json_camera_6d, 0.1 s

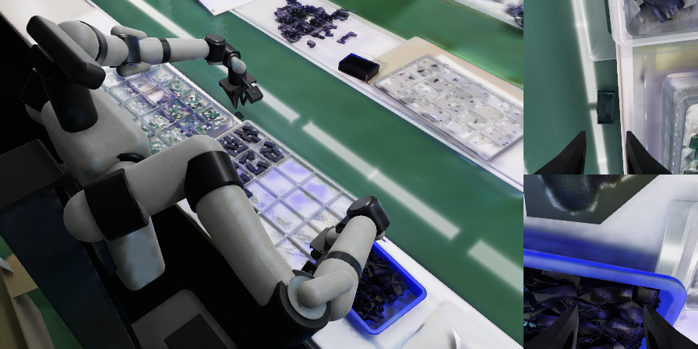R 162 220 1057, 1 68 73, -73 -50 47, 44. L -74 -228 1477, 0 68 73, -82 42 -40, 27. Camera 981, 0 -68 -74
{"right": {"position": [0.162, 0.220, 1.057], "rotation": [-0.683, 0.539, -0.493, -0.731, -0.496, 0.470], "gripper": 0.044}, "left": {"position": [-0.074, -0.228, 1.477], "rotation": [0.579, 0.598, -0.554, -0.815, 0.422, -0.396], "gripper": 0.027}}

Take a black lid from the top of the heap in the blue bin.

{"right": {"position": [0.162, 0.224, 1.062], "rotation": [-0.684, 0.539, -0.491, -0.729, -0.498, 0.469], "gripper": 0.044}, "left": {"position": [-0.074, -0.228, 1.477], "rotation": [0.579, 0.598, -0.554, -0.815, 0.422, -0.396], "gripper": 0.028}}
